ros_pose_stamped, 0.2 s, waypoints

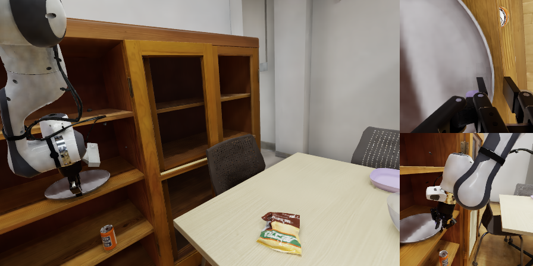R 512 385 99, 24 26 -93, -64 -68 -36, 26. Camera -13 -340 466, 92 32 -23, 30 -95 -10
pose: {position: {x: 0.5116, y: 0.3854, z: 0.0987}, orientation: {x: -0.914, y: 0.362, z: -0.064, w: 0.170}}
gripper: {position: 0.0257}

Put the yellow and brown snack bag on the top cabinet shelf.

pose: {position: {x: 0.4613, y: 0.3557, z: 0.1215}, orientation: {x: -0.907, y: 0.389, z: -0.065, w: 0.147}}
gripper: {position: 0.0251}
